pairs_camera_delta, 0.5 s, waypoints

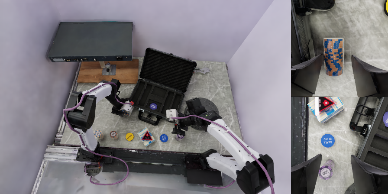R 150 163 850, -73 30 61, 2 -89 46, 61. L -134 92 985, 53 61 59, -46 79 -41, 61. Camera 956, 2 -46 -89

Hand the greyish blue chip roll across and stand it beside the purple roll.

R: position x=+0 y=+0 z=+0 grip=+1 | L: position x=-1 y=+5 z=+14 rotation rx=-0.6 ry=+0.0 rz=+0.0 grip=-36
